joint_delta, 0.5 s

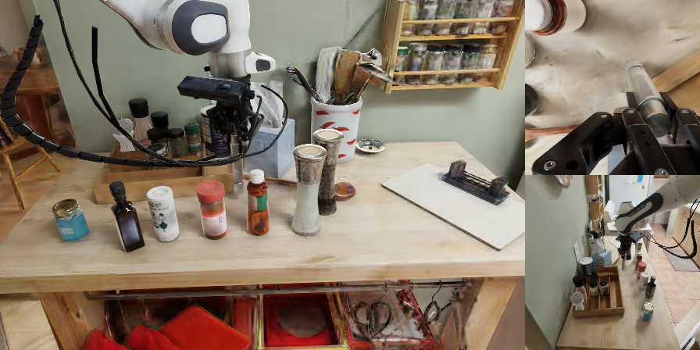R joints 5 12 -3 -114 2 129 -20, 599 26 144, 1 0 -100, -35 94 -1, 26. Camera 176 -568 494, 55 66 -50, 76 -65 -3

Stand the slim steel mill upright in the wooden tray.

R501503499519497478505474
